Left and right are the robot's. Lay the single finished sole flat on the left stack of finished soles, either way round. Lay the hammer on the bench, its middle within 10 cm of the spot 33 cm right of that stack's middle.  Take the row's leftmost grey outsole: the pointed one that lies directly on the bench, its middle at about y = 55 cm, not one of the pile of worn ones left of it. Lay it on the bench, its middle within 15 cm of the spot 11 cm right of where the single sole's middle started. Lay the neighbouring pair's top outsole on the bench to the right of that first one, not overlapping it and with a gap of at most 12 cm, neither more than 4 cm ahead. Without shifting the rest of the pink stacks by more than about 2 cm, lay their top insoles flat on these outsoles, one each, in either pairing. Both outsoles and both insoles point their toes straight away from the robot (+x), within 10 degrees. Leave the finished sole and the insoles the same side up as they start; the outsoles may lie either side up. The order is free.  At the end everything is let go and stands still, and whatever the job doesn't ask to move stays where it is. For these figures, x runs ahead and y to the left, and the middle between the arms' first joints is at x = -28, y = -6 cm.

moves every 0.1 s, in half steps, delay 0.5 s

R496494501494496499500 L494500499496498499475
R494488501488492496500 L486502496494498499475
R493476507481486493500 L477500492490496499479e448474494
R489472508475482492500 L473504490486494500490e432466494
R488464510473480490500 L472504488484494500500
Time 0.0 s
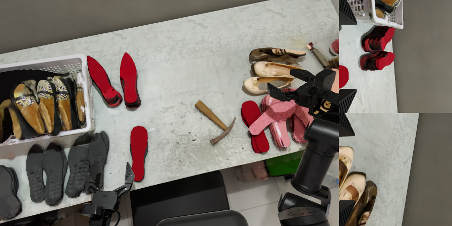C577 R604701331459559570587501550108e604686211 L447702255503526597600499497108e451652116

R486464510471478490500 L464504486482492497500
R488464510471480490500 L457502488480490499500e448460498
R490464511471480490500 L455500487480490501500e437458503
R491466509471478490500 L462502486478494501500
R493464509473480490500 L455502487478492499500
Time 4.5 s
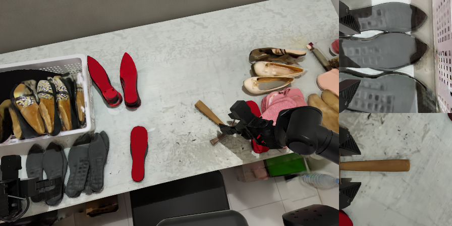C577 R559725290470591530571500570052e640636227 L379724231499600509599500511083e385624156

R498556486 L495554479
R498558488498502500500 L500558488498498500500
R499548492 L503548492
R499536496 L501536494
R500518500 L499518496
R498506498 L498508498
R500500500500500500460 L500502500500500500467
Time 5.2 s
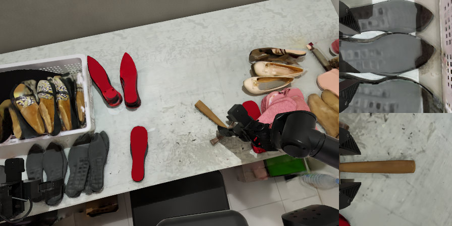C577 R559734288471591531571499570052e639639226 L378733229499600510599500511083e385625156

R500502500500500500460 L500502500500500500467
R500502500500500500463 L500502500500500500475
R500502500500500500481 L502502500500500500482
R498502500500500500487 L502502500500500500482
R498502500500500500487 L502502500500500500482
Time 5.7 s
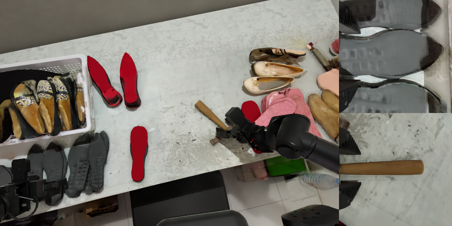C577 R558738288471591530571500570044e638643226 L378738229499600509599500512077e384625158

R498482502500500500487 L502482498
R497462504 L503460496
R493442519 L500444488
R493432535 L499440480
R490436537 L504448476
R489444535 L503454482
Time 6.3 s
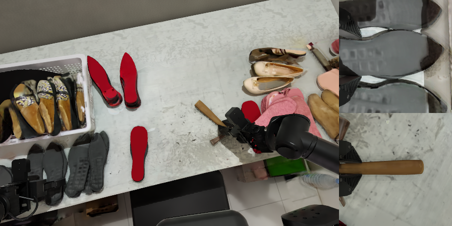C577 R559738287471591529572500570021e638643226 L378737228499600508599500512069e385625156

R490466523 L501474492
R496484516 L500490502
R499494508
R499494508
R499494508
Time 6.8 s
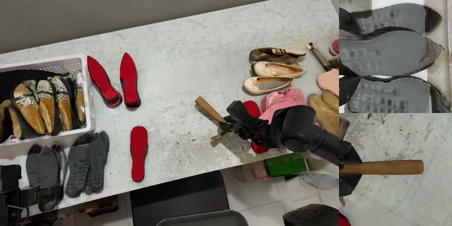C577 R557726290472592529571500570021e638640228 L379725222499600508599500512069e388623150

R499494508
R499496506
R499496504
hold
hold
hold
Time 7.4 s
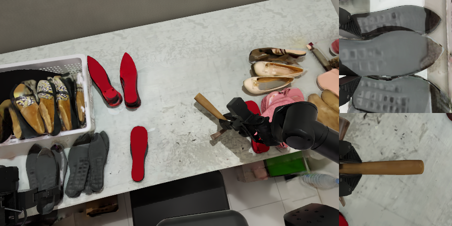C577 R557724292471591530571500570021e638641229 L379723222499600509599500512069e389622148

hold
R488502510500506500490 L522500501
R478504523500512500490 L542500504
R460506536500518502490 L559502509
R451506545500522502490 L567500510
R444506548499522504490 L571500511502502498490
R444506548500522502490 L571502511
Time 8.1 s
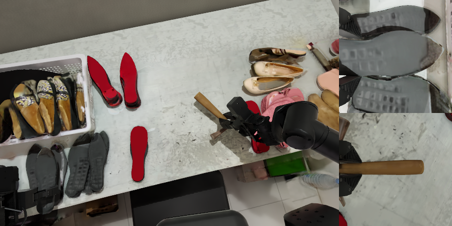C577 R556724293472591531573499569021e636644231 L380723223499600509599500512069e389622148

R446506549500524502490 L572502507
R443504546500524502490 L572502507500504498490
R444506546498524502490 L571504509
R443506546498522502490 L573504509
R444504546500524502490 L574502507500502500490
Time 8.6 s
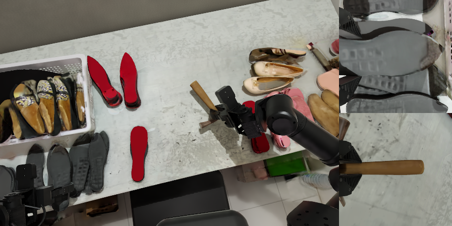C577 R546725305479591536585498553021e624658238 L396723225499599510599500512069e389623149

R444502546500526502490 L573502509
R443504544500524500490 L573504509500502498490
R443502546500526500490 L573504511
R441502544500526500490 L573504511500502498490
R441500544500526500490 L573504511
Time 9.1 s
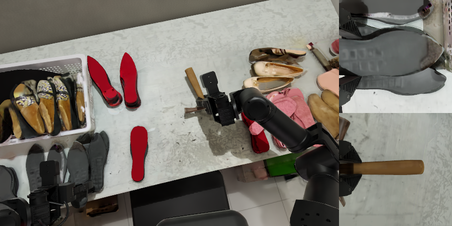C577 R534726316486591540594499534021e608667246 L412723228499599511599500511069e387623152

R445508544500524502490 L573504509
R449516545500520502490 L573504511500502498490
R464532537500510500490 L571506513
R475544533 L571506513
R491540519 L571506515500502498490
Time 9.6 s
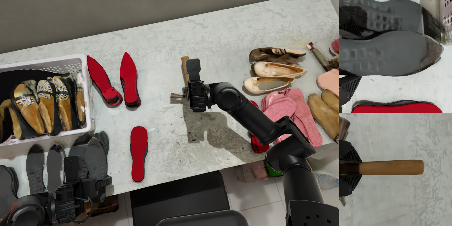C577 R520727330498591542600499506021e587672254 L431723233499599512599500511069e383626164

R497530506 L571506515
R496514501500500498525 L568506516
R498506498500500498525e503490509 L570506517500504498490
R496504497500500500521e508488511 L568506518
R507508497498498498509 L566508520
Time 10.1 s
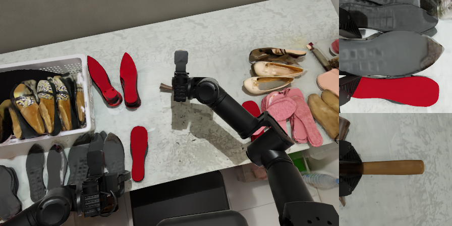C577 R512734339501591542600501497021e574671258 L447724237499599513599500510069e380630181

R505490497 L565508524
R505472497 L565508526
R502454498 L565508526502500500490
R506446499 L565508526e555512589
R523456493500504500528 L565508526e560502586
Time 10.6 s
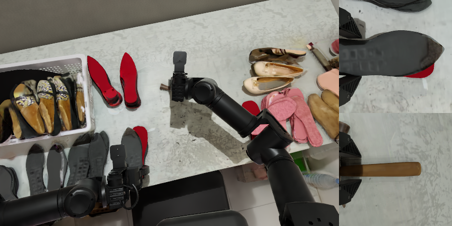C577 R511736339501590543600501497043e574669260 L466725243500599514600499509069e385638208

R538466488498506500528 L560508529502502500490
R549486481496508499521e549496495 L562508532
R554494480498508502508e556496492 L564506530
R558498478496508499500 L564506530502500500490e569492563
R558500476496508499500 L564508530e574482562
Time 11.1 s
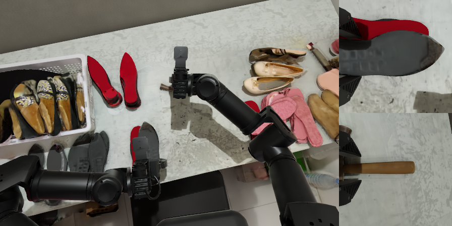C577 R514725339502591542600500496050e577668260 L483726249500599514600498509069e397643230

R556498476496508499500 L562506534504502501490
R556500474494508499500 L562508534
R556500476496508501500e556486488 L562518530
R556500478496508501500e560480489 L559528527e568494532
R560498477496508497500 L546542519e561496525
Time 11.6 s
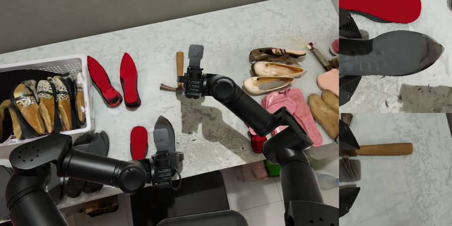C577 R527721335504591540599501488070e588667258 L500728256500599515600499508069e414645245

R556496476496508499500 L529550521
R556500474494508501500 L515546510
R558500476494508499500e555470486 L506534503
R558500476496508499500e557464486 L502518500502500500517
R560496479496508499500 L502508498502500500517
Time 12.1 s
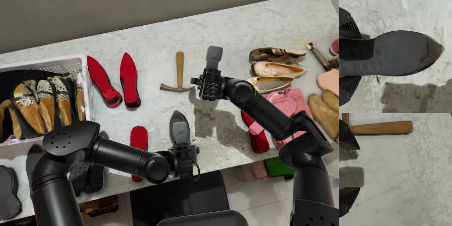C577 R540719331506592538598501481070e600665255 L514732262501599516600498507069e428645253

R556498476494508499500 L502504498500500500514
R556500474494510499500 L500504498500500500506
R557500472496510501500e550460479 L500480498
R557500472496510501500e552454479 L500458498
R561500473494510497500 L490442500
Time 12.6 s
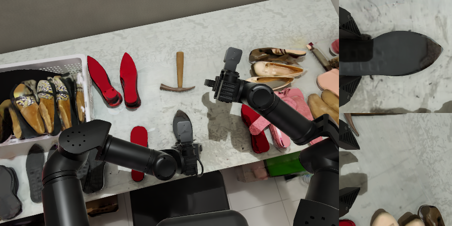C577 R554717326508593535596501473070e612660251 L517740265500599517600498508074e434647254

R557500472494510499500 L480438497
R555502468494512501500 L459460488504502499500e462454498
R558502466494512501500 L444482483506504499500e455456493
R556504464492514501500e538452473 L429496477506504503500
R556504464492516501500e536448475 L431498477
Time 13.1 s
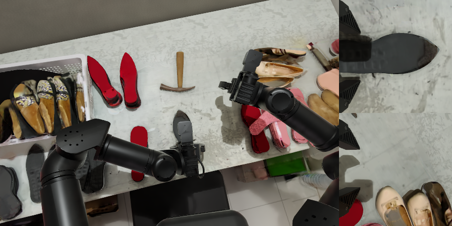C577 R569715321511594531593501464070e624652244 L516733264500599517600499508085e432644254

R554504464494516501500 L431502473504502501500
R552506461493516503500 L433502476506502501500e451470476
R550510453491518503500 L431502471504502503500e453468475
R550512451491522503500 L429500477506502503500
R541516445490524502500 L429502475
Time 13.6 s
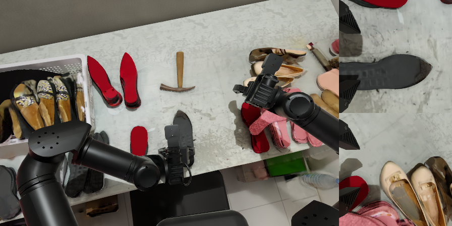C577 R582714314512596526588501453070e633643238 L502728260500598521600499506085e420635252

R537518441490524502500 L431502473502502500500
R520514461493514503500 L460500484
R522514463493514503500 L464502484502500502500
R520516459491518503500 L460500486504502501500
R525516457492516501500 L456502483
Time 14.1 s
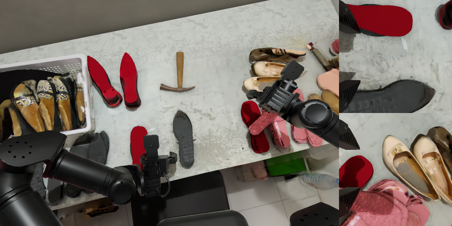C577 R592714306513597520580502440070e639633231 L486727255500597526600499504085e408630245

R513512470494510501500 L475502490
R512510475494508501500 L481500493502500500500
R510512475494508501500 L479500493
R514510476496508501500 L479502491502500500500
R510510477496508501500 L485500494
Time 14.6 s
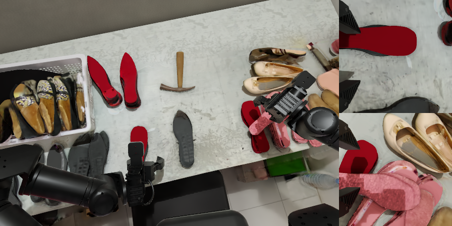C577 R598717297512598514569502428070e641626227 L473728251500596528600500503085e397627234

R511508479496506499500 L485502492
R509510481496506501500 L486500496
R511510481496506501500 L486500496
R511510481494506499500 L487500494502502500500
R507508483496504499500 L490500497e485504476
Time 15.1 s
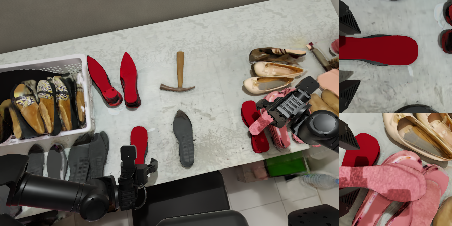C577 R599717294511599512565502424070e642623225 L468728249499595530600500503085e392625228

R504508486 L496500497e490504484
R504508486
R506506489
R506506489
R506506489
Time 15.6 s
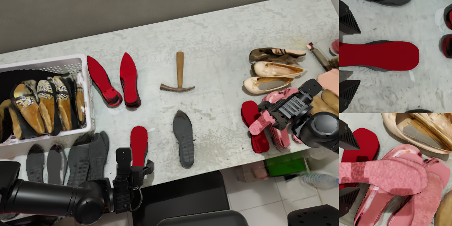C577 R600718292511599510563501422070e642622225 L465728248499595531600500502085e389624224

R503504494
R501502496
hold
hold
hold
